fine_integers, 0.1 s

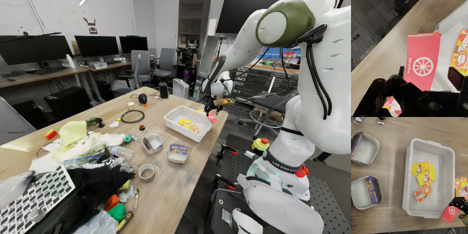R 374 -309 132, 0 0 -100, 74 67 0, 74. Camera 276 507 657, 37 -72 -59, -87 -48 3
37373,-30895,13179,12803,28664,1,7390

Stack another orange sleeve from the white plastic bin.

38588,-29253,14556,6595,30720,-10,7367
